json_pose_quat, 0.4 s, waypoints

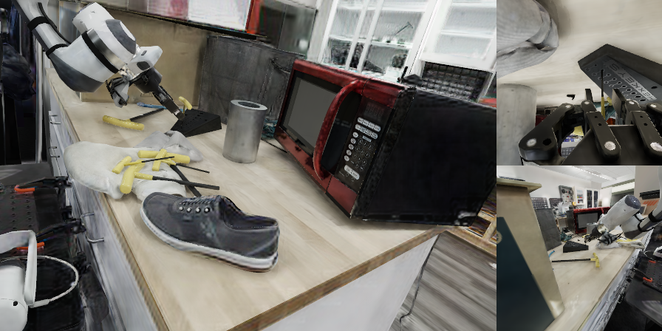R 531 165 68, 72 -8 -68, 16 99 5, 32. Camera 133 -659 304, 61 70 -38, 79 -59 19
{"arm": {"position": [0.531, 0.165, 0.068], "rotation": [0.397, 0.085, 0.914, -0.009], "gripper": 0.032}}

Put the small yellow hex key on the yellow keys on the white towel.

{"arm": {"position": [0.544, 0.170, 0.064], "rotation": [0.402, 0.087, 0.911, -0.012], "gripper": 0.024}}
